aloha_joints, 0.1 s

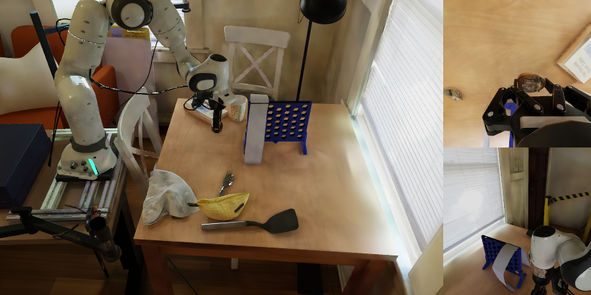R joints 26 26 -1 -130 3 155 30, 479 229 71, -2 2 -100, 12 99 2, 71. Camera 457 -1002 1009, 2 76 -65, 100 -4 0
[0.456, 0.454, -0.020, -2.266, 0.054, 2.710, 0.526, 0.81]

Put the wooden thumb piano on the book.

[0.535, 0.463, -0.022, -2.186, 0.005, 2.607, 0.585, 0.52]
